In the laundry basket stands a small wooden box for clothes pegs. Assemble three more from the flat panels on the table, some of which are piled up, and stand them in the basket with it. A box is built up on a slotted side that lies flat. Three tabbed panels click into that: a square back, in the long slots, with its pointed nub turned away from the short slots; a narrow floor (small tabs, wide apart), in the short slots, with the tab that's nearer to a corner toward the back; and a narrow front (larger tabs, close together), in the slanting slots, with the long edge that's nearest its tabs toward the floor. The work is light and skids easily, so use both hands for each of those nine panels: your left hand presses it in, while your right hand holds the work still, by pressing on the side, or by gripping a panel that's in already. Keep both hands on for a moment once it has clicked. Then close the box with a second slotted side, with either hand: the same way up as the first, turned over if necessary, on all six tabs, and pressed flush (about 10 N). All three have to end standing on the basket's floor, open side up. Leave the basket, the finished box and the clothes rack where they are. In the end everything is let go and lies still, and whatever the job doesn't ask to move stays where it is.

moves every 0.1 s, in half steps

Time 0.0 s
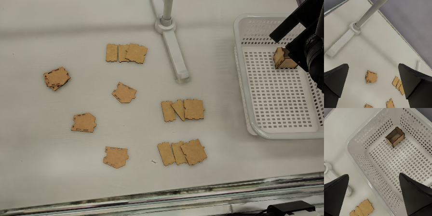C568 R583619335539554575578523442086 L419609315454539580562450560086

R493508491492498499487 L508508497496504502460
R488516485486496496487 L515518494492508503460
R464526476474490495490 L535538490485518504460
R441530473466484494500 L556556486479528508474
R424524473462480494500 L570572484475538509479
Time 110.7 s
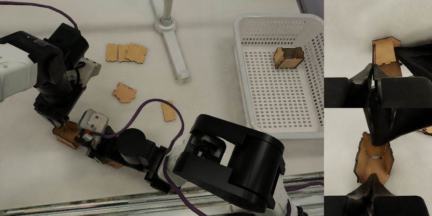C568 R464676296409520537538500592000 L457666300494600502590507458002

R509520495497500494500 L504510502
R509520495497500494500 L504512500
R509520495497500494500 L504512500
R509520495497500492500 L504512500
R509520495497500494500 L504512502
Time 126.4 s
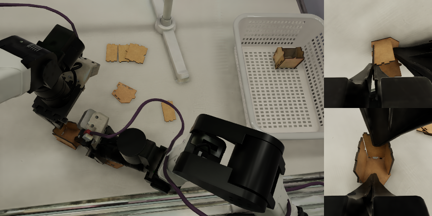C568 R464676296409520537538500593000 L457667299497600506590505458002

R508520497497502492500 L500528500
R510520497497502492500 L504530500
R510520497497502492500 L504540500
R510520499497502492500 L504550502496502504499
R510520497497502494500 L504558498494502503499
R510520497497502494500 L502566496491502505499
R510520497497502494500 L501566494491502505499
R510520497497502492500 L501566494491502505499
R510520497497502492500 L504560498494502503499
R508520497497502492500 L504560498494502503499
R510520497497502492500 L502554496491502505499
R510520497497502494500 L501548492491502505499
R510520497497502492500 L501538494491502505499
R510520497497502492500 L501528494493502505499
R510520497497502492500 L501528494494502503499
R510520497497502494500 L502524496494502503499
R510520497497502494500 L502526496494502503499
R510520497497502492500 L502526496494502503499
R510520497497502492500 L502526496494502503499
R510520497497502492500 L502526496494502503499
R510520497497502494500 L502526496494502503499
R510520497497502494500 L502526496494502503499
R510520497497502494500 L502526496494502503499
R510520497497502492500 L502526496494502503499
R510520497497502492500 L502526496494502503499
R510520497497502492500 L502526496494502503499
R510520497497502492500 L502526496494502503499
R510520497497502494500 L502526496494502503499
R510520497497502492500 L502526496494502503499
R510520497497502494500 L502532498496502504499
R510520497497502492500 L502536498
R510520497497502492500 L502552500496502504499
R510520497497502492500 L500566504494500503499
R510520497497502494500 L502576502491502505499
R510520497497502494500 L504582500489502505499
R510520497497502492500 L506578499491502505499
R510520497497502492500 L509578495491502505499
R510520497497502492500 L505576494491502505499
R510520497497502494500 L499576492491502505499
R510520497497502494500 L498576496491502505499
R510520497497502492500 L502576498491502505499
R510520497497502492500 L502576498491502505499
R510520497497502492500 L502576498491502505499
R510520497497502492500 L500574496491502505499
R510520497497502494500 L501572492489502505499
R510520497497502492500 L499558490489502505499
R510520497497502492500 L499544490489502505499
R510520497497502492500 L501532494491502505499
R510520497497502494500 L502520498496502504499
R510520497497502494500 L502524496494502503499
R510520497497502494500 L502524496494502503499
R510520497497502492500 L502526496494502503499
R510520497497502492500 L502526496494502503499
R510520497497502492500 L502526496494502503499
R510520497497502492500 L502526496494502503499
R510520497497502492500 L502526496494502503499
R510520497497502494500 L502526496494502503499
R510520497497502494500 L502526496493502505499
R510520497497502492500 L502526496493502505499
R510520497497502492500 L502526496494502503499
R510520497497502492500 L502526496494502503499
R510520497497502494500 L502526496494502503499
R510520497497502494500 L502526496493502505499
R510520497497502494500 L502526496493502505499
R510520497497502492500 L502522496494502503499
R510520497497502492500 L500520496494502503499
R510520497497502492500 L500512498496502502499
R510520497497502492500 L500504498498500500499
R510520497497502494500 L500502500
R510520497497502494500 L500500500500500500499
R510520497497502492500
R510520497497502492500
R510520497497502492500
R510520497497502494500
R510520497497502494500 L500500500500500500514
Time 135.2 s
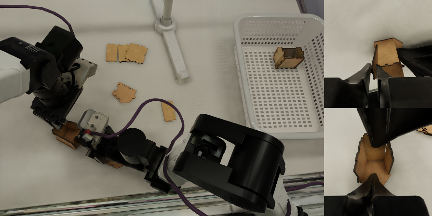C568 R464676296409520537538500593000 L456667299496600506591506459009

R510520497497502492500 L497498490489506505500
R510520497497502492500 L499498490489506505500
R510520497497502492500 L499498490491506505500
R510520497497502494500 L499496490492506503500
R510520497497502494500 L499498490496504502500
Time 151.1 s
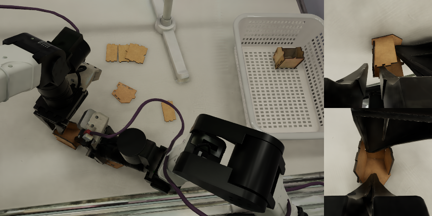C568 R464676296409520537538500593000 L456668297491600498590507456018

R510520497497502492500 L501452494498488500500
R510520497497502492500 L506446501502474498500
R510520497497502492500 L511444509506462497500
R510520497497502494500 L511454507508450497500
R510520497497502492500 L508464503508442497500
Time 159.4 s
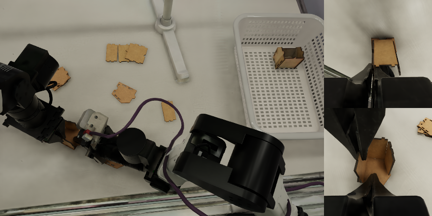C568 R463675296409519536536500593000 L459667294497600494545507589003

R514524498495504491500 L504494504
R512524497497502492500 L504494504
R514524498497504492500 L504494504
R514526498495504489500 L504496504
R514526498495504489500 L504496504
R514528498495504489500 L504498504
R514528498495504489500 L504498504
R514528498495504489500 L504498504
R514528500495504489500 L504498504
R516528500495504489500 L504498502
R516528500495504489500
R514528498495504489500
R514530498495502489500 L504500502
R514530498495502489500 L504502504
R514530498495504489500 L504506504
R514530498495504489500 L504508502
R514530498495504489500 L502510502
R514530498495504489500 L502512502
R514530498495504489500 L500514500
R514530498495504489500 L496516500500500502499
R516528498495504489500 L490522497498500504499
R516528498495504489500 L487530492495500508499
R516530500495504489500 L483538492495500509499
R516530498495504489500 L479544492495500511499
R514530498495504489500 L471560489494500517499
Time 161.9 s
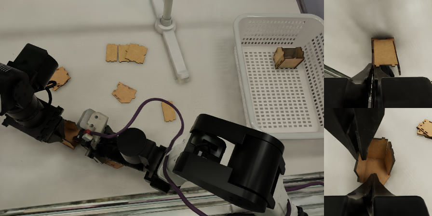C568 R463675296408518536536500593000 L459667294497600494545506589003

R514528498495502489500 L466574484492500519499
R514526498495502489500 L464580478487500523499
R512520499497504492500 L457582475487500525498
R512520499497504492500 L457584473485500524498
R512520497497502492500 L457584473485500524498
R512520499497502492500 L457582471485500524498
R512518499497502494500 L459582469485500524498
R510518497497502494500 L461574467483500522498
R512520497497502492500 L466566466482500520498
R510518499497502494500 L473550473486500515498
R510518499497502494500 L480532480489500511498
R510518499497502494500 L482526484491500509498
R512518499497502494500 L485522488493500509498
R512520499497502492500 L485522488493500509498
R512520499497502492500 L485522488493500509498
R510518499497504494500 L483522490493500509498
R512520499497504492500 L483522490493498509498
R512520497497502492500 L483524490493500509498
R512520499497502492500 L483524490493500509498
R512520499497502492500 L485522488493500509498
R510518499497502494500 L485522488493500507498
R512520497497502492500 L487522489493500507498
R512520497497502492500 L487522489493500507498
R512520497497502492500 L487520489493500507498
R510518499497502494500 L487520489493500507498
R510518499497502494500 L487520489495500508499
R510518499497502494500 L487520489495500508499
R510518499497502494500 L487520489495500508499
R512520497497502492500 L487520489495500508499
R512520497497502492500 L487520489495500508499
R512520497497502492500 L487520489495500508499
R510518499497502494500 L487520489495500508499
R506508501498502498500 L491518489495500506499
R504498502500502500500 L493514489496500504499
R498482504503502506500 L497508494498500500499
R491468507505502511500 L500502498498500498499
R491464507507502513500 L502500498500500496499
R489460509507502513500 L502498500
R489460509507502513500
R489460509507502513500
R489460507507502513500
R491460507507502513500
R500452502505502511500
R510444499505502511500
R527430491505502509500
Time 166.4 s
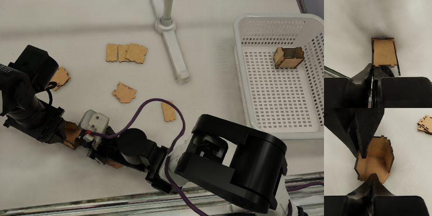C568 R464676296409520536537500593000 L460668294498600494545506589003

R536416486503502508500
R542412485502502504500 L502498500502500498521
R538406488502502502500 L502498498500500500521
R532410506498502496500 L501498494498502500518
R523414525495504491500 L501498492
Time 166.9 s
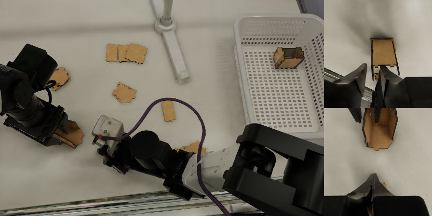C568 R479677290415542533537501593000 L460668295499600495544505590023

R512412552493506487500 L498492486496502502500
R502412569494506485500 L494484479492502503500
R493410580494506483540 L495464477492502503500
R491408580496504481540 L494444479492502503500
R491408580498500482540 L495426493500512500500
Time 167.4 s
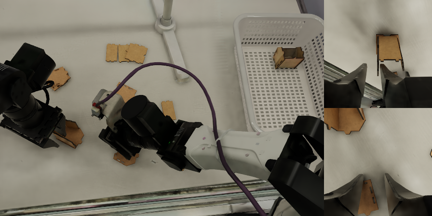C568 R489677299434569530544504590040 L459664293498600493544507589023

R487408581498498482533 L495418506506520499500
R487420583498498480529 L487430505510534497500
R491438583497498475517 L479444504514542498500
R495450580495496471500 L468460500516550498500
R499452582495496471500 L464466500518556498500
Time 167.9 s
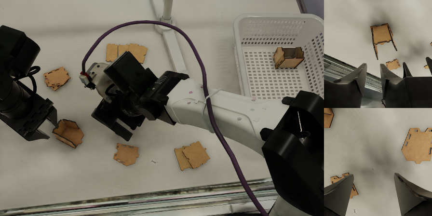C568 R494673309458589519546503589070 L456653294500600503560498580023

R494448592499496474500 L462470502520560498500
R489448599503496476500 L464474500520562500500
R474456602510496485500 L464478500522562502500
R462464604517496494500 L466482502524562503500
R460478588522496504500 L465484504524562503500
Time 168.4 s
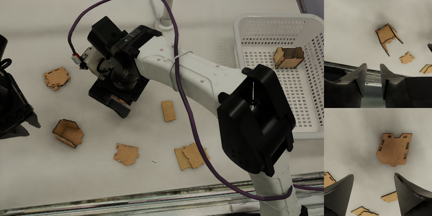C568 R496674320480598507545503589070 L448648293503599515582489556023

R455482577525498513500 L465484506526562503500
R456474566526498519500 L467484508528564505500
R450464565528500523500 L469484511527564507500
R444454568531500528500 L468484513529564507500
R444454568531500528500 L468484515531562510500
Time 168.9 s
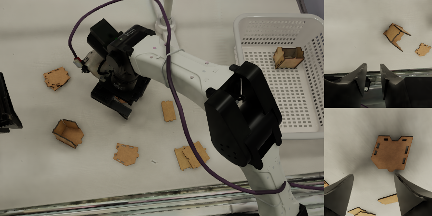C568 R498678320485599504545503589070 L441645292506596526595486527023

R444454568531500528500 L468484515531562510500
R444454568531500528500 L470482515533562510500
R444454568531500528500 L470480517533562512500
R444454568531500528500 L470482517535562512500
R444454566531500528500 L474482517533560514500
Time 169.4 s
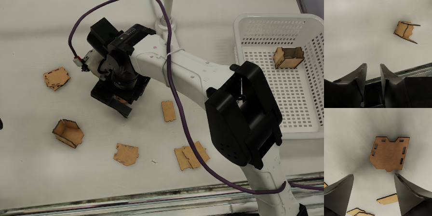C568 R497678321484599506544502590070 L432642291511591540599492492023

R445456560527500527500 L476484517533556514500
R452462547524500523500 L484486518527548511500
R462466536518500518500 L488488519523538509500
R471472525514500516500 L490490519519530506500
R478476518511500511500 L490490517520524504500
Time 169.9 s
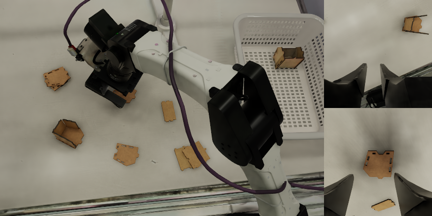C568 R492675327476596514544498590070 L427640291514587548596501471023

R485482510507500509500 L492490517518520502500
R494490503 L492490515516516502500
L494492517514514502500
R503508494 L498494516512510499500
R505510492 L502496516510508499500
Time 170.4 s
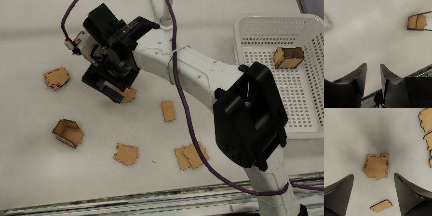C568 R490672329472594518545496589070 L424640291514585551594505466023

R503510494 L504496517508506497500
R505508494 L504496517506506497500
R505508494 L504496517506504497500
R505508494 L504496517506504497500
R505508494 L504496515506504497500
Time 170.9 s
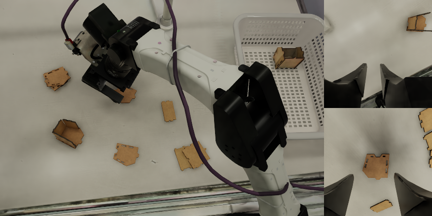C568 R490672329472594518545496589070 L425639292515583553593506464023

R505508494 L503498512
R505508494 L501500506
R505508494
R505508494
R504508496
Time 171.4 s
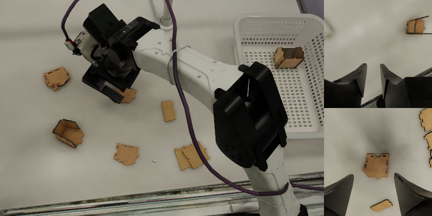C568 R491672329473595518545496589070 L425639294517582554593505463023

R502508496
R502506498
R500504498
R500504500
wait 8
R498504504
R497506506502500502500
R497512508
R495514509
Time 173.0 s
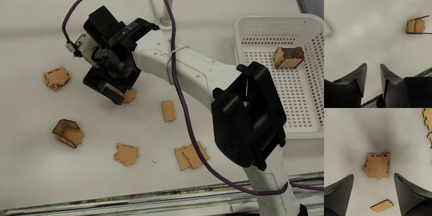C568 R491673329474595517545497589070 L425639294517582554593505463023

R497522510504502502500
R499530508
R501528506
R504528504
R502524504
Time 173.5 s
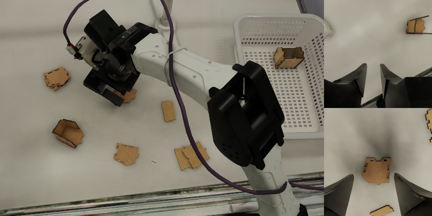C568 R491676329473595517545496589070 L425639294517582554593505463023

R504522502
R504520502500502500500
R504518502
R504514502
R504514502
R504514502500502500494
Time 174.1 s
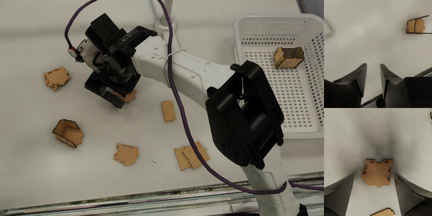C568 R491678328474595517545497589070 L425639293517582554593505463023

R504514502500502500494
R504514502500502500495
R504514502
R504514500
R504514500
R504512500
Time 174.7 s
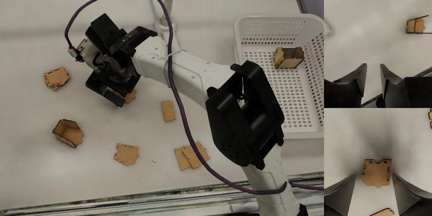C568 R491679329474595518545496589064 L425639293517582554593505463023

R504514500
R504514500
R504512500
R504512500
R504512500
R504512500
R504514500
R504512500
R504514500
R504514500
R504512500
R504514500
R504514500
R504514500
R504514500498502500493
R504514500498502500493
R504514500498502500492
R504514498
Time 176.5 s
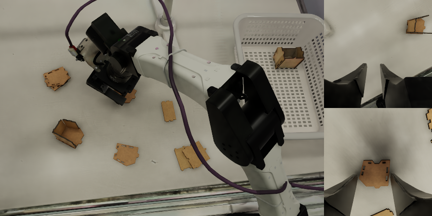C568 R491679329473595518545496589057 L425639293517582554593505463023

R504514496498500498494 L509496505502500496540
R504514496498500498495 L517494510507502491540
R504514496498500498487 L532490516514504483540
R505514494496500498489 L548484521521506474521
R507514495496500498491 L563478529528510467517
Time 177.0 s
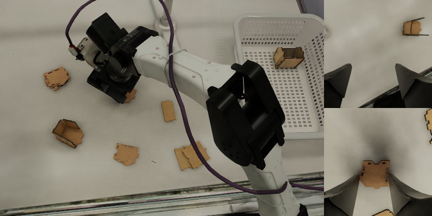C568 R491679330473594519545495589051 L427640293519581555593503463075

R507514493496500496492 L571472534532514463507
R509508489494500495492 L577472535534518462500
R513502487493500493490 L581470535536520462500
R513482487493500493490 L581466535536522462500
R511460487492502495490 L583462535536524462500
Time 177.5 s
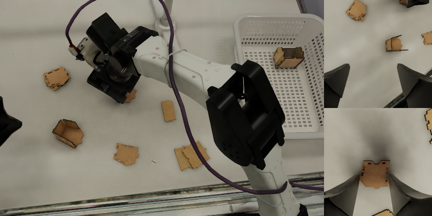C568 R491678329473595518545496589051 L438639296539565565590491457082

R503436492496508504490 L581458535536526462500
R490414501500516514490 L581458533536526464500
R479400506505526529490 L579456531538528464500
R475386507509534541490 L579454529538530466500
R480378502510538551490 L579450527540532468500
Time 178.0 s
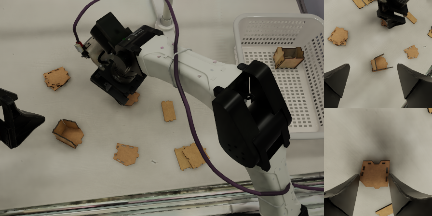C568 R494676327473595518556501583050 L450638300557546568581482444082

R480372502510540557490 L579448527540534468500
R475374503509540561490 L580448523540536470500
R473382505507540563490 L578450521539538472500
R474388501505538563490 L577450517539540474500
R474388501503538565490 L577454515539540476500
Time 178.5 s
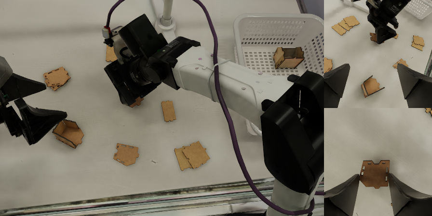C568 R496668323457586526573517566050 L463636303574526562566481428082

R473384503503534567490 L575456510537542478500
R473380503502534569490 L576456508539542478500
R473378503500530568490 L574458506538542482500
R474376501500528570490 L574462502536544484500
R474376499498524570490 L572466500534544486500
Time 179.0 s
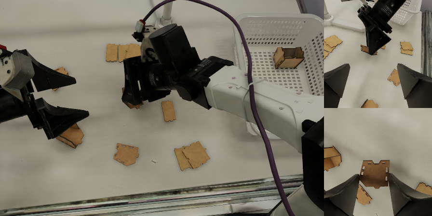C568 R498662321442575532578540548050 L473636305587513547549483414082

R476378497496522572490 L571464498534544488500
R478376498496518572490 L570466500533544490500
R480376496496516572490 L570464502533544492500
R483374492494512572490 L567458510535542494500
R485372490494510574490 L563462511531540495500
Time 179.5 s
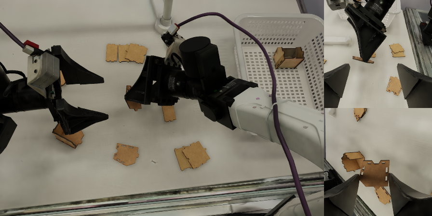C568 R499655317426556536566570527050 L486637306597505524524490404082

R487370490494506574490 L553464510527532495500
R489370489492504574490 L544470507525526497500
R489370487492498572490 L530474503521518496500
R492368483492496572490 L522474502519514496500
R494370481494492568490 L516476504516510498500
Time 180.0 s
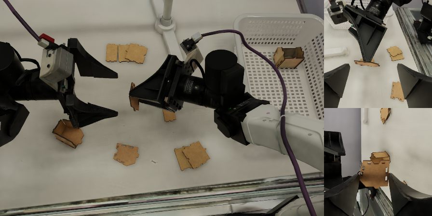C568 R500647314413535536541591509050 L491636307599503514514495401082

R496378481497490562490 L514478504514508498500
R496386483500488554490 L512480501512506497500
R493404489505490541490 L512482501510506497500
R497424488500488536490 L512484499510506497500
R502438486496488534490 L510484501508506497500
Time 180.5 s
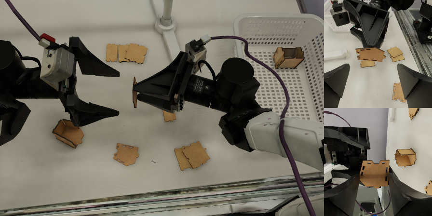C568 R500638312407516533517598502050 L492634308599502512512499401082

R505446489495488530490 L508488503506504499500
R503454490497490526490 L504494502
R501456492500492522490
R499460494504492517490
R498462498507494513490
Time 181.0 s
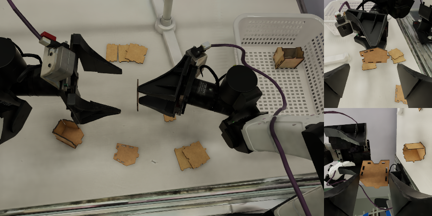C568 R502638311405510529508599493050 L493633308599501510510501401082

R498460500509496509490
R496460500511496509490
R496462500511496507490
R496464500511496507490
R496468502511496505490
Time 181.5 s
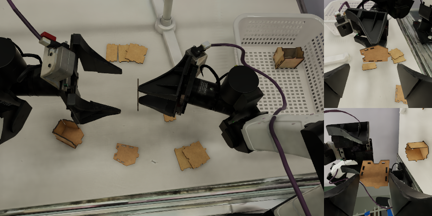C568 R502636310404508528506600493050 L493633308599501510510502401082

R496470502509498505490
R496472504509500505490
R498476504508500503490
R498482502506500503490
R500488502
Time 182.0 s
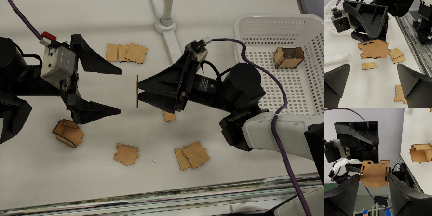C568 R501632311404504528504600498050 L493633308599501510510501401082

hold
R500504500
R500506500
R500506500
R500504500
R500504500
R500504500
R500504500
R500504500
R500504500
R500504500 L502500502
R500504500 L506502505500496500500
R500504500 L514500504
L524500505500496502500
L530498505
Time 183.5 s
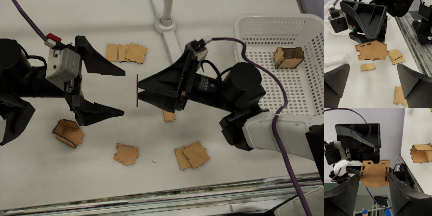C568 R501632311404504528504600498050 L495634307599502510510500400082

L529496507
L525492511
L521492512
L519494510504498500500
L519494508
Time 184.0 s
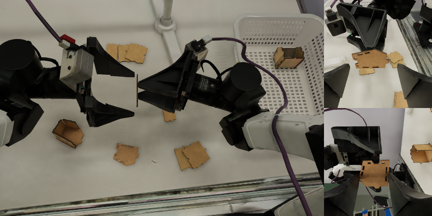C568 R501632311404504528504600498050 L500633307599503511511500401082

L517494508
L515492508
L513492508
L509492507
L505494509
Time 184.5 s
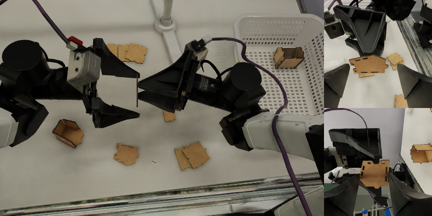C568 R501632311404504528504600498050 L502633307599503511511501401082

L503494508502500498490
L501492510502500498490
L501492508502500498492
L501488508
L501488506
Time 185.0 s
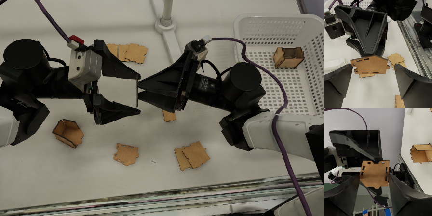C568 R501632311404504528504600498050 L502634307599503511511501401072

L500492504
L500496502
hold
L500498502500500500493
L500498502502500500493
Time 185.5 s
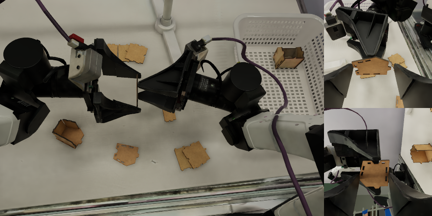C568 R501632311404504528504600498050 L502633308599503511511501401068

L500498500502500500492
hold
L500500498500500500494
hold
L500500500500500500488
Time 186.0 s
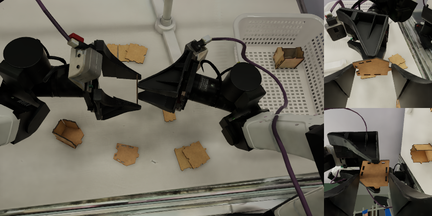C568 R501632311404504527504600498050 L503633308599503511511502401061

L500500500500500500489
L500500500500500500490
L500500500500500500490
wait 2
R500502500500500500523
R500502500500500500523
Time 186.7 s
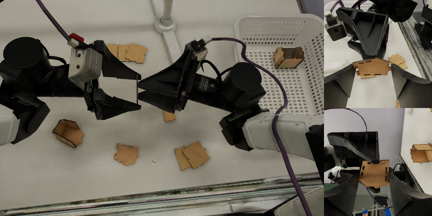C568 R501632311404504527504600498061 L503633308599503511511502401060

R500502500500500500519
hold
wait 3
R506498497502498500500
R513498491502496500500
R529500495506498499500 L498500498
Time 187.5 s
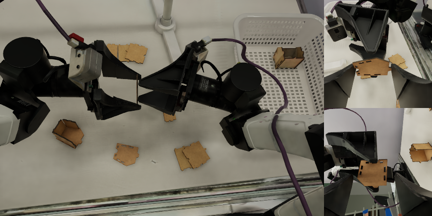C568 R502633311404505527504600496072 L503633308599503511511502401060

R542502499512500497500
R536504502529506493500 L490506497496500502490
R524504501543510491500 L482510496494500503490
R497506490556508486500 L472522495483492508490
R479508486564510483500 L460534494472484513490
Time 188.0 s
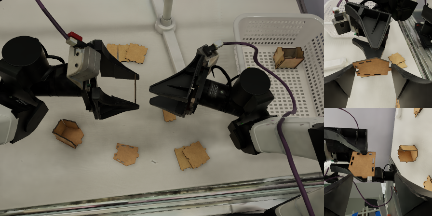C568 R507639311405508531511599507072 L501633308599504512512499401060

R466510484567510481460 L455540489464478520490
R458512481568510482460 L453550485457472525490
R459512485569512480460 L453556485452468531490
R461514492571514480486 L454564483450464535490
R461516492569514478491 L452568482450464537490
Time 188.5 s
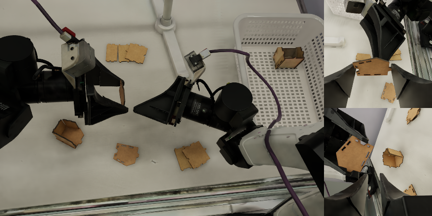C568 R500644306407509534522591536022 L495635306596517523525484405060

R460518494569514478500 L450566482451464539490
R462524494567514475500 L450560482453466541490
R462530494565514475500 L451552484457466541490
R465532492563514473500 L451542484461468542490
R463528490563514473500 L452542482463468544490
